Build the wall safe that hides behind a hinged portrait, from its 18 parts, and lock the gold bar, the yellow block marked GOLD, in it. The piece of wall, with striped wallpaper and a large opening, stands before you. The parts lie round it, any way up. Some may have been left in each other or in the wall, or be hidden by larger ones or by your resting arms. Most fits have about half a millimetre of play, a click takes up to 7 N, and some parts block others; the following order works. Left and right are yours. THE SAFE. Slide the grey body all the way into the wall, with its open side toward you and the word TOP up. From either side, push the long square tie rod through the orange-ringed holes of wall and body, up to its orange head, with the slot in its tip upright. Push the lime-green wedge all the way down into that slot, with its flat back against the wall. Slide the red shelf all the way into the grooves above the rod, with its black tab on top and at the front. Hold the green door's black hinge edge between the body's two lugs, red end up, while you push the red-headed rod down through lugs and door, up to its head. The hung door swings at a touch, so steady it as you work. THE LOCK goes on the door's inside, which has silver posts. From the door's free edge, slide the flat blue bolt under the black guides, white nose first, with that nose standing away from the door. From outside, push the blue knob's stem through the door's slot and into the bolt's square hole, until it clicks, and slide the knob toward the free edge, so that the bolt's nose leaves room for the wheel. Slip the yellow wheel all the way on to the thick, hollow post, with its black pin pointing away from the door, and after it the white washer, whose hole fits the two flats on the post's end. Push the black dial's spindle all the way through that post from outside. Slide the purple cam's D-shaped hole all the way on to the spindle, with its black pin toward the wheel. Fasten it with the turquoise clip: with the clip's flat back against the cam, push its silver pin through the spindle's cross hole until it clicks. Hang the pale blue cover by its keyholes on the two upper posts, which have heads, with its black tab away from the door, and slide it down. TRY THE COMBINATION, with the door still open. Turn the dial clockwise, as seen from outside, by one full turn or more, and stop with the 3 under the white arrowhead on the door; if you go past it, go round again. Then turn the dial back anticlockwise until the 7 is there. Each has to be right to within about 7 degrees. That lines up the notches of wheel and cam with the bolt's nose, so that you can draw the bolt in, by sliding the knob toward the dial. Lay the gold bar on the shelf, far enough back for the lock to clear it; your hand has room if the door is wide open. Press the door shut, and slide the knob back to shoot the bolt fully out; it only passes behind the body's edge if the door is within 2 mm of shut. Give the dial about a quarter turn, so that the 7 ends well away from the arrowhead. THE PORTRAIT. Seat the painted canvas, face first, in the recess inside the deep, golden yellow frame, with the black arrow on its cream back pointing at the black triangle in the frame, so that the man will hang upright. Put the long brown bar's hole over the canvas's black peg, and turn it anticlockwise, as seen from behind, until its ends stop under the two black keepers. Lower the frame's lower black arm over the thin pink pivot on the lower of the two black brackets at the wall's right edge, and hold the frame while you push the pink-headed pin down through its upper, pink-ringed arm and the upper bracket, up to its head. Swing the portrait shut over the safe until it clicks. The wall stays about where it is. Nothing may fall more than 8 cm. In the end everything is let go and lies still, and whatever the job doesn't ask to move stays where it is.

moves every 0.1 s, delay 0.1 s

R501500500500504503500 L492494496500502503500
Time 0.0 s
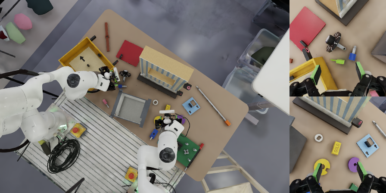C583 R533787255513585551598483504081e502679126 L450794315541588524534510406081e339680249

R502500499499508505500 L485487493501504507500
R504500499498511506500 L477479489501506510500
R505500500498512507500 L473479487501507511500
R505500500499510506500 L476483488501507510500
